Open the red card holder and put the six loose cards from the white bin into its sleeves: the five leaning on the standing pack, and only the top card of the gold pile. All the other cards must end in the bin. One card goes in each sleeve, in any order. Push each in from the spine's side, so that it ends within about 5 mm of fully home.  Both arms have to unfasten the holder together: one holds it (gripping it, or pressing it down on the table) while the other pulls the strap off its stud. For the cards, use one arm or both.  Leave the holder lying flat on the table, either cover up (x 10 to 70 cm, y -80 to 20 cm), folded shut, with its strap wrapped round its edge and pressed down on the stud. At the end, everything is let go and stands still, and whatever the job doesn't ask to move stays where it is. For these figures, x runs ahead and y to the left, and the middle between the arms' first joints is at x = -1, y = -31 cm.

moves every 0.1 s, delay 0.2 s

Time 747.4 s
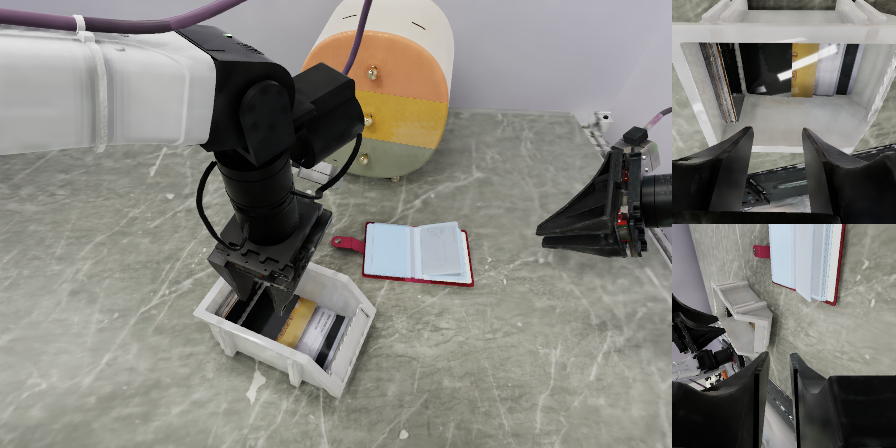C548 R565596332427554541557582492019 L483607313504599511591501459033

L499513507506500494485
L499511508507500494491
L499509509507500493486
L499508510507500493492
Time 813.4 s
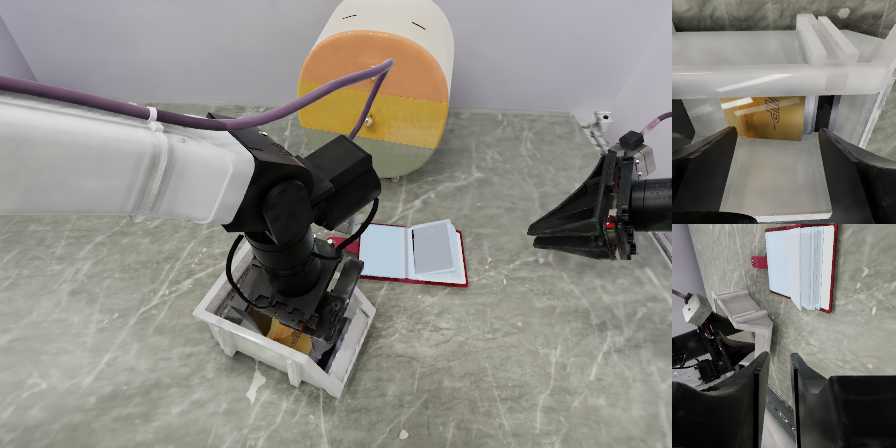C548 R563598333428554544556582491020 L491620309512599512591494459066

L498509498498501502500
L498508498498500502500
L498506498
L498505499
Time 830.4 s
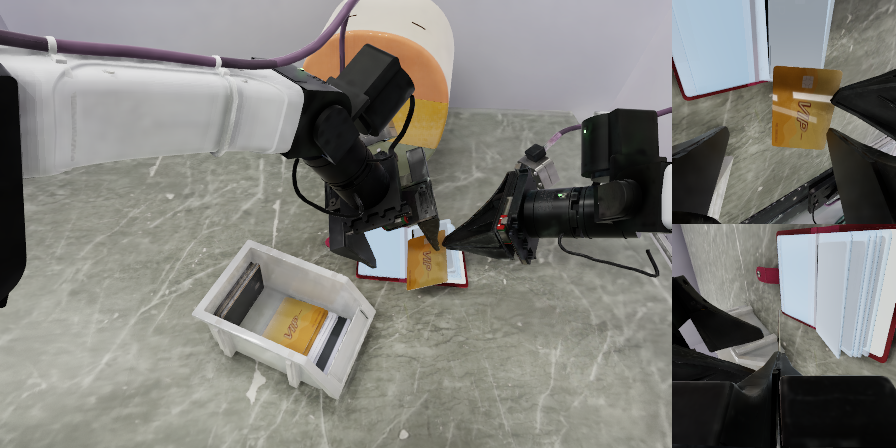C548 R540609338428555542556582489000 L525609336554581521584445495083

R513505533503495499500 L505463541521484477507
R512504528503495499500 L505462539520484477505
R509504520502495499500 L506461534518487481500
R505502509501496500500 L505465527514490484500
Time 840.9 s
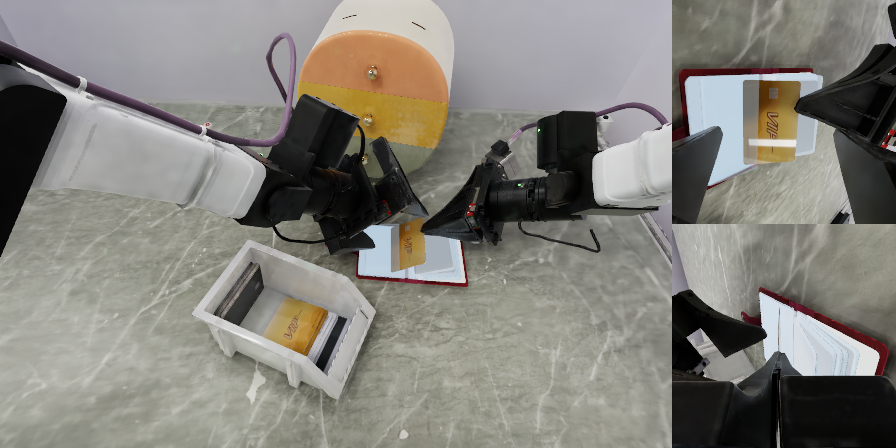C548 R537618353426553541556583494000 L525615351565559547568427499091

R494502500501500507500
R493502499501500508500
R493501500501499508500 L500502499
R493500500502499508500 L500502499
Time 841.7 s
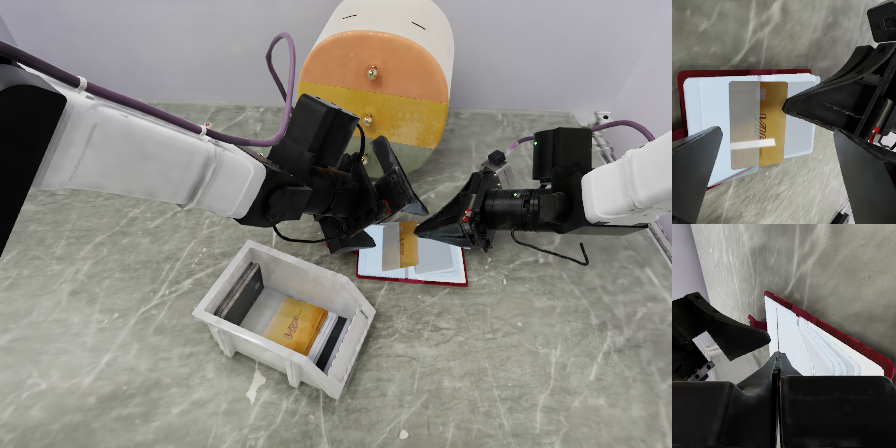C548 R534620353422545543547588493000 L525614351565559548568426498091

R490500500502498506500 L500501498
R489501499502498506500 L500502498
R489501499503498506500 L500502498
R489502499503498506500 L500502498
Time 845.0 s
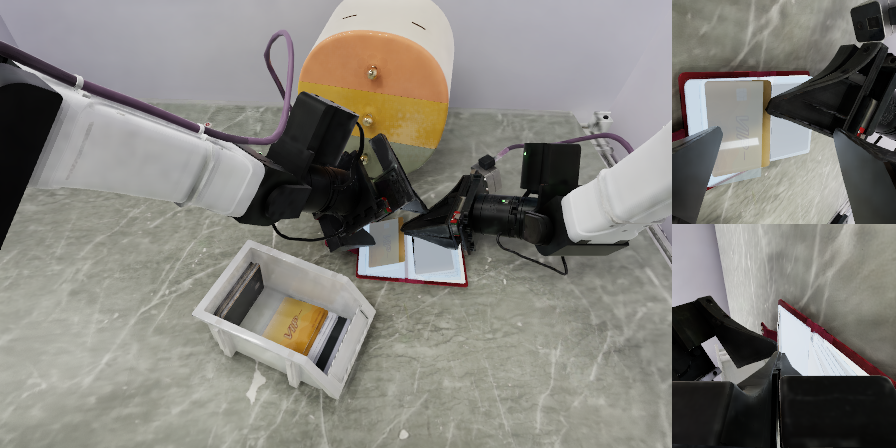C548 R530620355418536545539592496000 L525614351565559548568426499091

R498500495499498497500
R497500495499498497500
R496500495499498498500
R497500495499498498500
R497500495499498498500
R497500495499498498500
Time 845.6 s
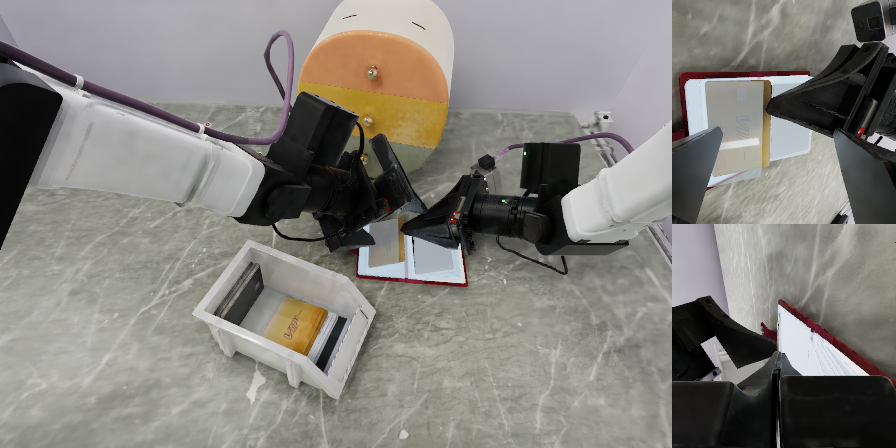C548 R530620355418537545539592496000 L525614351565559549568426499091

R497500495499498498500
R497500495499498498500
R497500495499498498500
R497500495499498498500
R497500495499498498500
R497500495499498498500
R497500495500497498500
R497500495500497498500
R497500495499498498500
R497500495499498498500
R497500494499498498500 L500501499
R498500493 L500502499
R499500492
R500500492
R500500491
R501500490
R502500489498499498500
R502500489
R501500489
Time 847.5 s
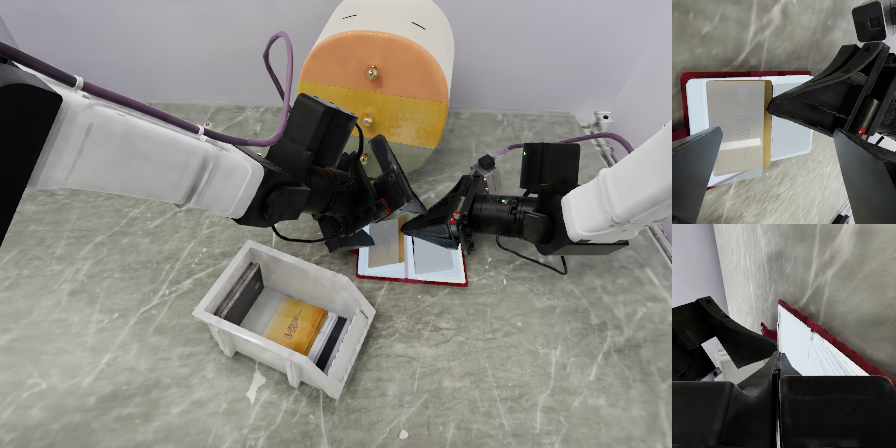C548 R529620355419537545539592496000 L525614351565559549568426498091

R500501490498498499500
R499500490498497499500
R498500490498497499500
R497500490498497499500
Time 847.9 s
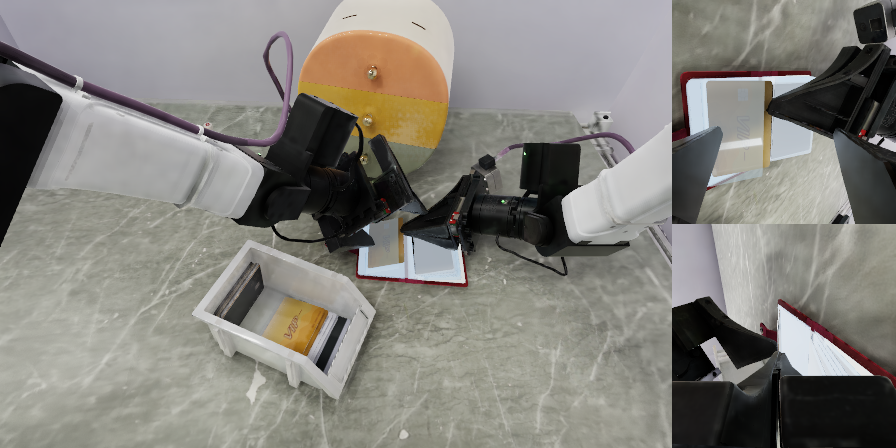C548 R529620355419537546540592496000 L525614351565559549568426498091

R495500491498496499500
R496500491498496499500
R496500491498496499500
R496500491498496499500
R496500491498496499500
R496500491498496499500
R496500491498496499500
R496500491498496499500
R496500491498496499500
R496500491498496499500
R496500491498496499500
R496500491498496499500
R496500491498496499500
R496500491498496499500
R498500491498497499500
R499500491498497499500
R501500491498498499500
R503500490498498499500
R504500490497499499500
R506500490
R508500490
R509500490497500499500
R509500490497500499500
R509500490
R509501491497500499500
R509500492
R507500493
R506500494
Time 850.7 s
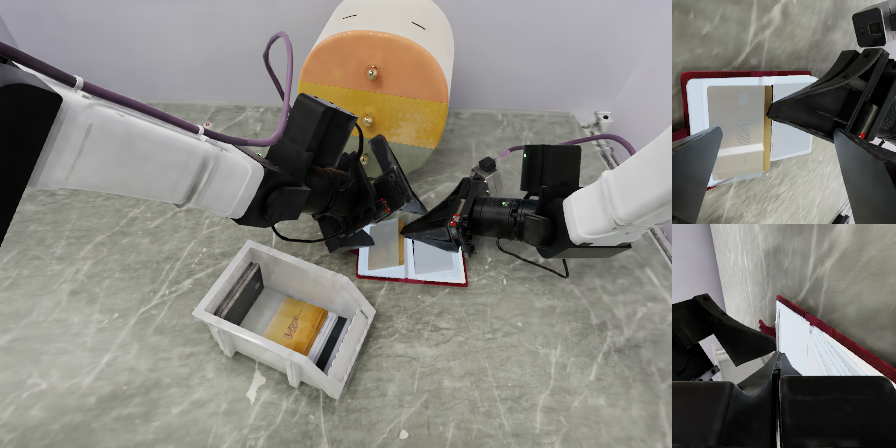C548 R530620353419538545540591495000 L525614351565559549568426498091

R506500496
R506499498
R505499499
R505500500
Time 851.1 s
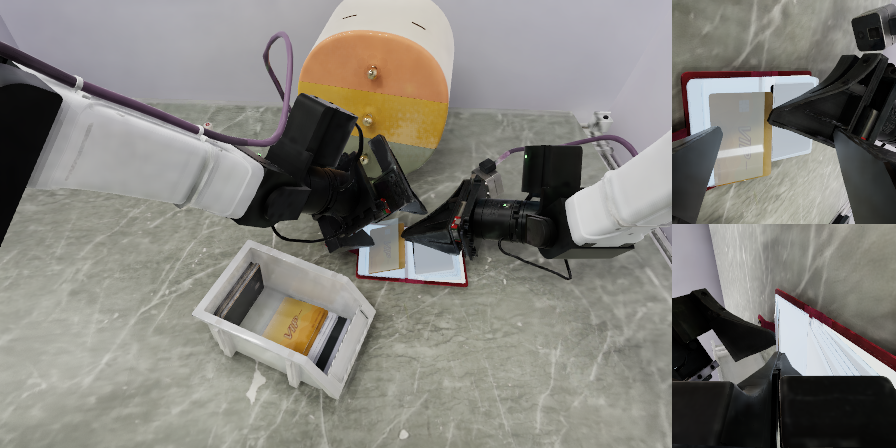C548 R530620352419539544541591494000 L525614351565559549568426498091

R504500501
R503500502
R502500503
R501500504
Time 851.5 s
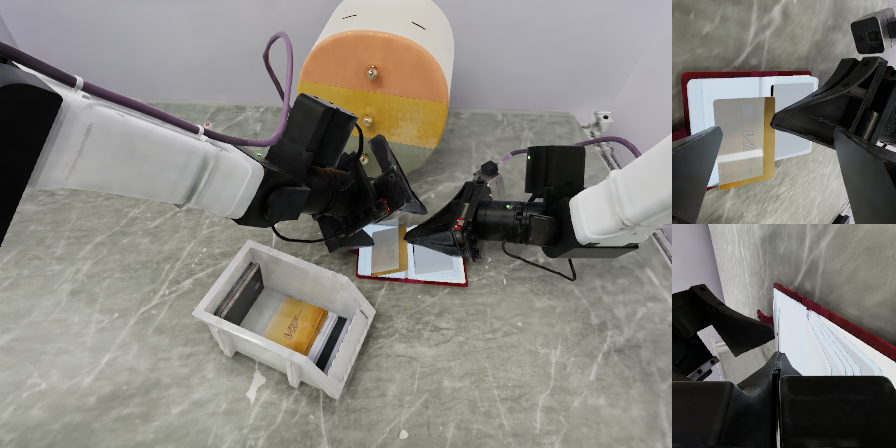C548 R530620351419539543540591493000 L525614351565559549568427498091

R501499504
R501499503
R501499503
R501500503
R501500502
R501500502
R501500502
R501500502
R501500502
R501500502
R501500502
R501500502
R500500503
R500500504
R500500505
R499500506
R499500507501500500500
R499499508
R499499508
R499500508
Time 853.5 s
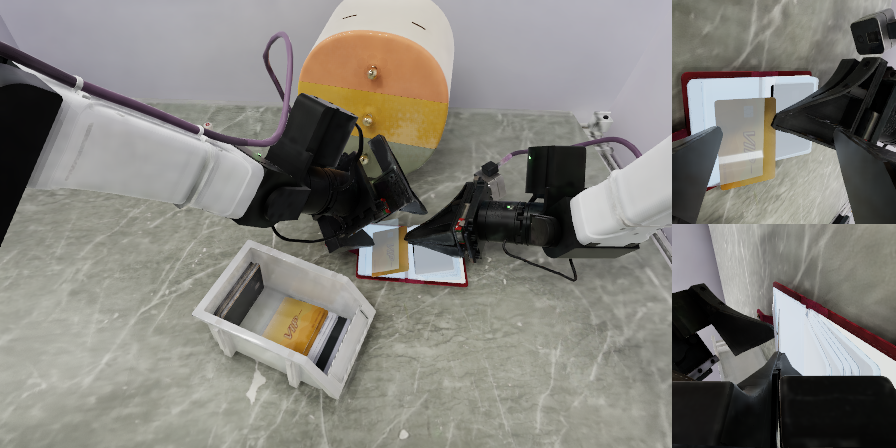C548 R531620351419540543540591492000 L525614351565559549568427498091

R499499508
R499499508
R499499508
R499499507503500500500
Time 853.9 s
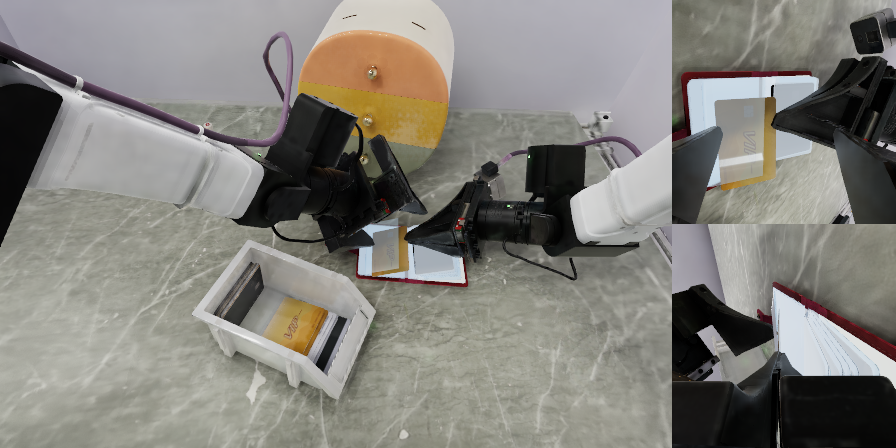C548 R531620351419540542540591492000 L525614351565559549568427498091

R499499505
R499499504
R499499504
R499499503
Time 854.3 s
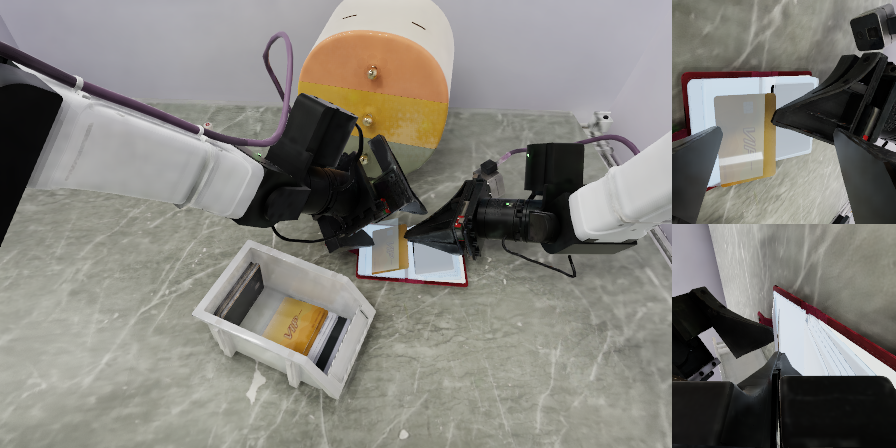C548 R531620352418539542540591492000 L525614351565559549568427498091

R499499503
R499500502
R499500501
hold
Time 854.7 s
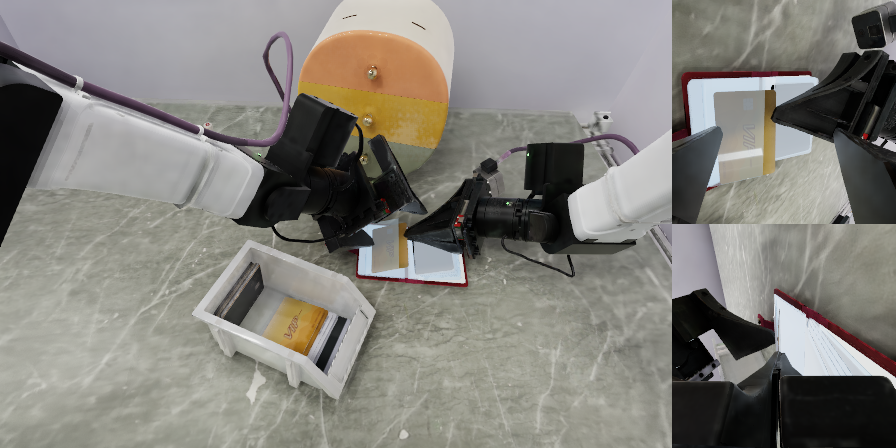C548 R531620353419539543540591494000 L525614351565559549568427499091

hold
hold
hold
R499500500
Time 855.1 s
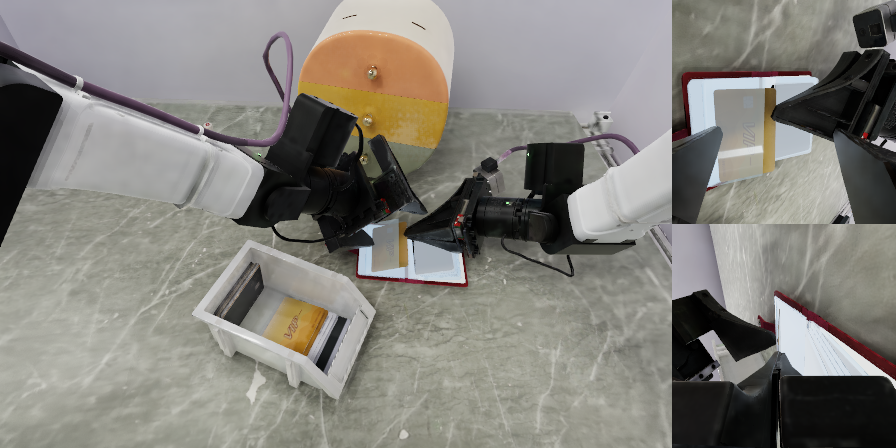C548 R531620353419539544540591494000 L525614351565559549568427499091

R498500500 L500501501
R497500501
R497500501
R496500502500499500500
R496500502
R495500501
R494500499500498500500
R493500498
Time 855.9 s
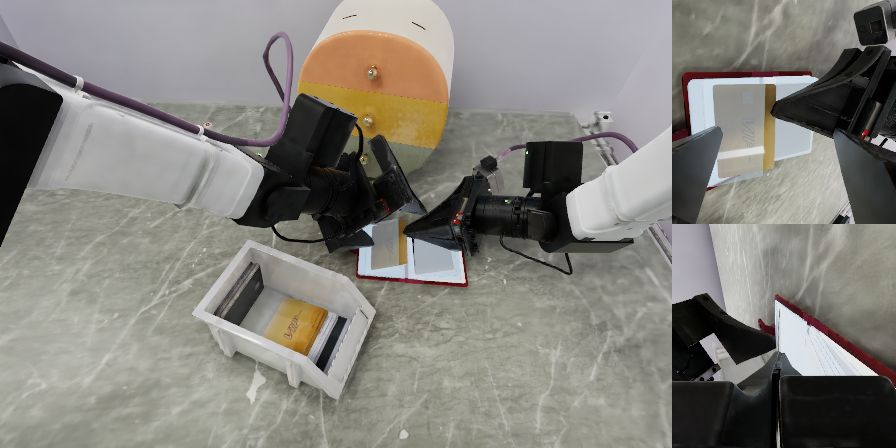C548 R530620354419539544540591494000 L525614351565559549568427499091

R491500498500497500500
R491500498
R492500498
R494500498
R494500497
R494500497
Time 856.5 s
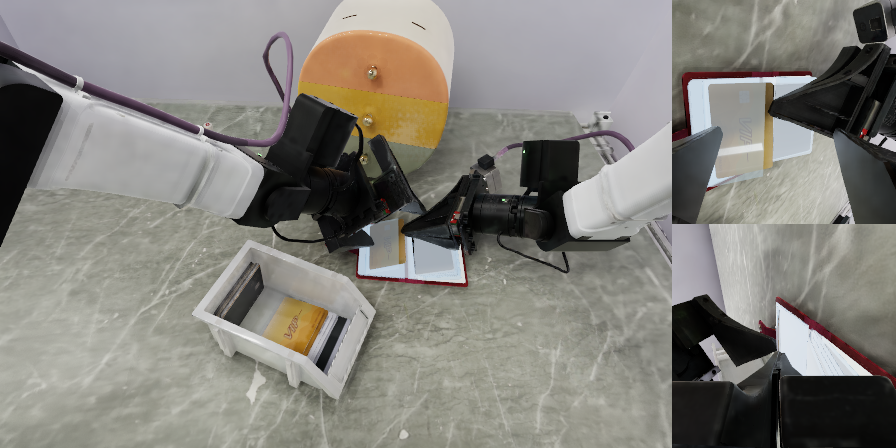C548 R530620354419539544541591495000 L525614351564559549568427499091

R494500497
R495500497
R496500497
R496500497
R496500497
R496500497
R496500497
R496500497
R496500497
R496500497
R496500497
R496500497
R496500496 L500501500
R496500495
R496500494 L500502500499500501500
R496500493 L500502500
R497500494499499500514 L500502500
R498500495500499500507 L500502500
R500500496500500500507 L500502500
R503502496 L500502500
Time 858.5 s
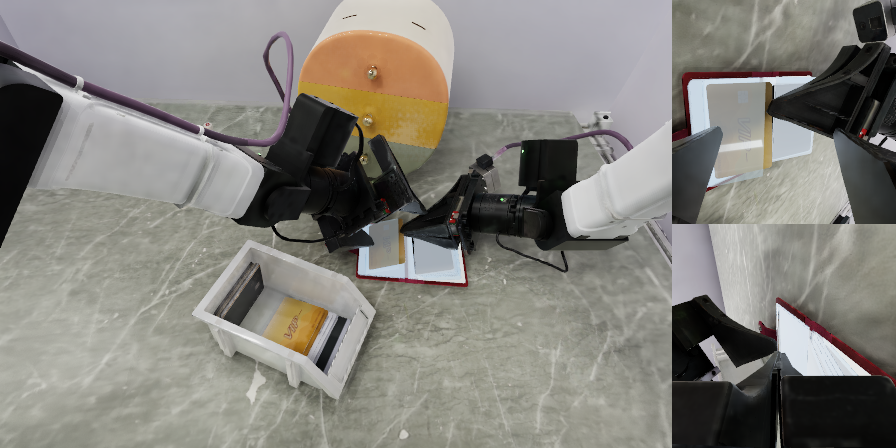C548 R529620355419538543541591495007 L525614351564559549568427499091

R503501495499500499500 L500502500
R502501495499500497500
R502501495499499495500 L500502500
R502501495499499493500 L500502500
R502500495500499492500 L500503500
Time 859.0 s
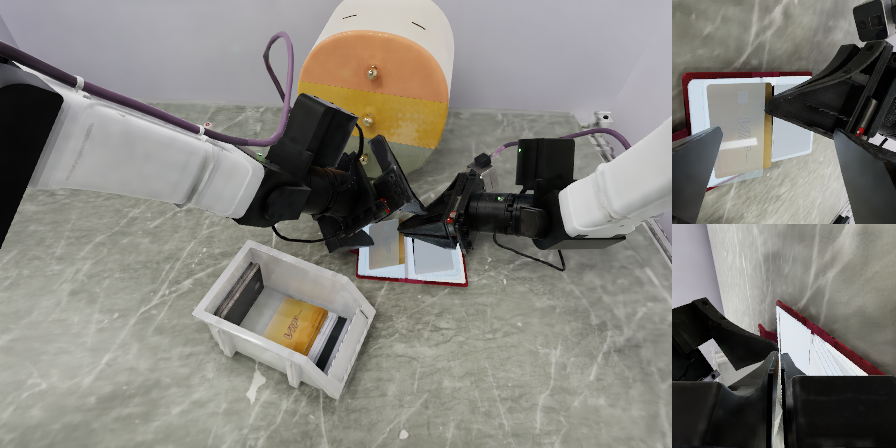C548 R529620355420540544542590494005 L525614351564559549568427499091

R503499494500499492500 L499503499
R503498494500499492505 L499503499
R503497494500499493505 L499504499
R503497494500499493505 L499503499
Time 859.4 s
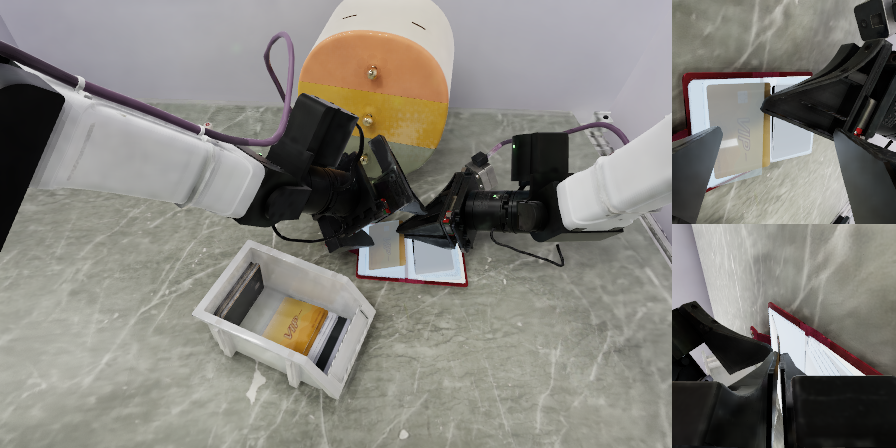C548 R529622355423547544549587493006 L525614351564559549568427499091

R504498494500499494500 L499503499
R505497494500499494500 L499503499
R506497493500498494500 L499503499
R507497493500498494500 L499503499
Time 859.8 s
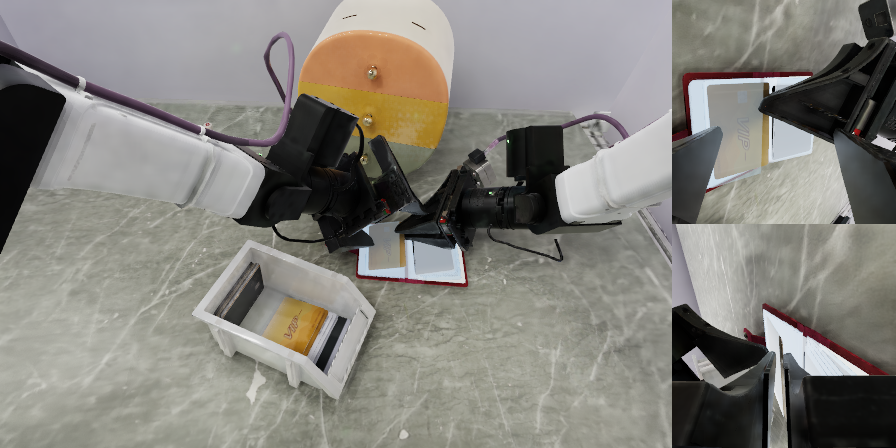C548 R528622355426551543554584492009 L525614351564559549568427499091

R507497493500498494500 L499503499
R508497493500499495500 L499503499
R509497494500499495500 L499502499
R509496494500499496500 L499502499
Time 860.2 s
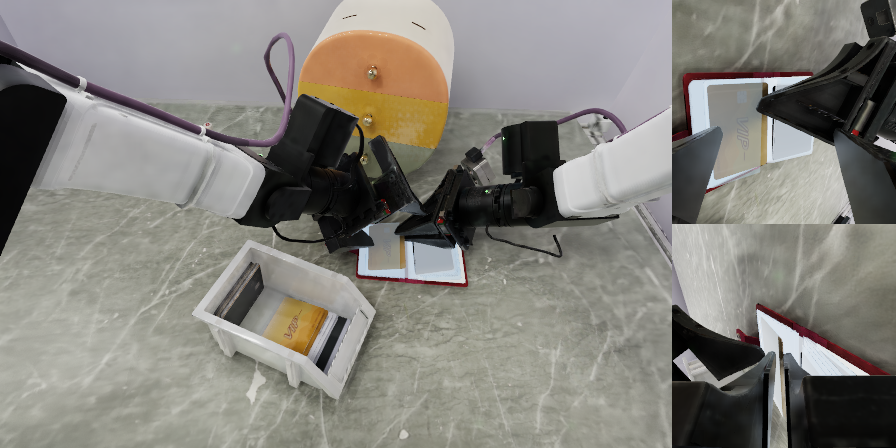C548 R528623355428556542558581493009 L525614351564559549568427499091

R508495493 L499502499
R507495493 L499502499
R507495494 L499502499
R507495494 L499502499
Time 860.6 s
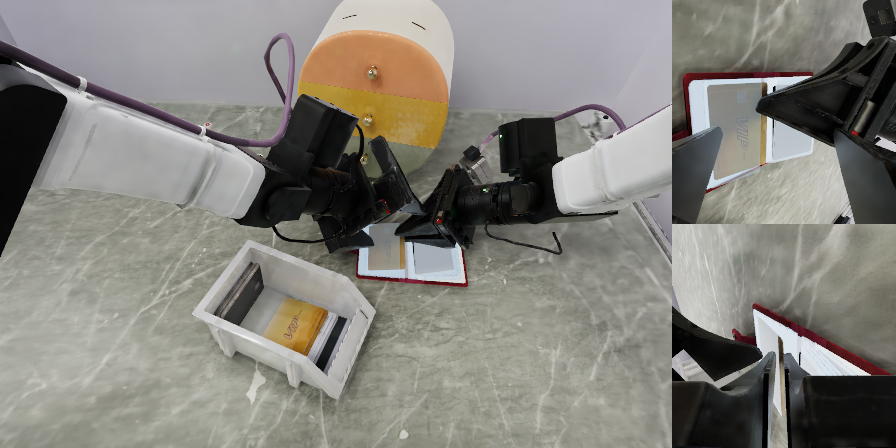C548 R529623355430557542561579494009 L525615351564559549568427499091

R506495494 L499502499
R504496494
R502496495
R500496497
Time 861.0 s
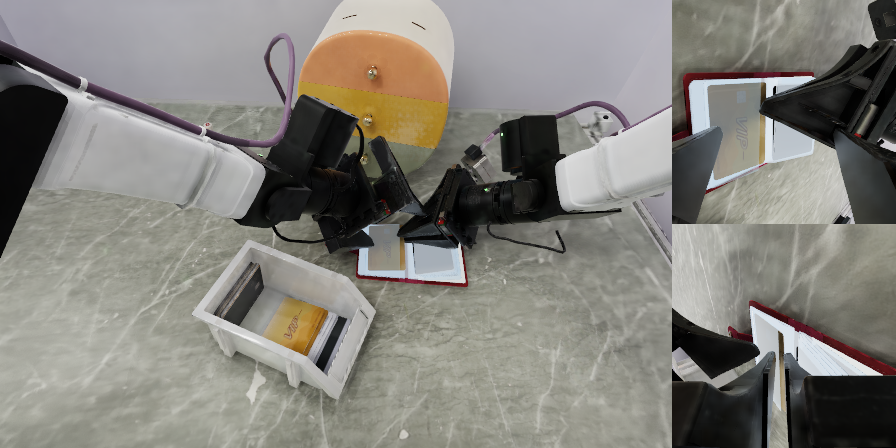C548 R530623354431560542563577493010 L525615351564559549568427499091

R499497498
R498498499
R498498499
R498498499
